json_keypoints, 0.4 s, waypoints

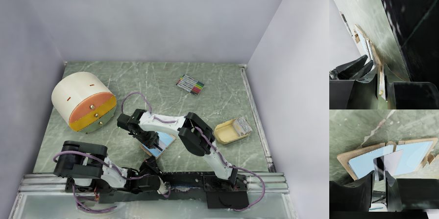R 180 20 28, 12 -18 -98, 74 -64 20, 19. L 112 23 12, 65 -53 -54, -41 36 -84, 7. Camera -180 10 948, 52 -4 -85, -1 -100 4
{"right": {"points": [166.0, 40.8, 145.4, 165.5, 32.0, 24.2, 194.3, 7.3, 32.1]}, "left": {"points": [33.4, 86.1, 77.6, 106.1, 27.5, 1.0, 116.9, 17.8, 23.5]}}

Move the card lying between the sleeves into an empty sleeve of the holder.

{"right": {"points": [176.7, 32.4, 143.9, 176.2, 25.1, 22.5, 205.9, -0.2, 30.4]}, "left": {"points": [32.9, 86.1, 76.2, 107.7, 25.7, 3.8, 115.8, 18.5, 21.1]}}
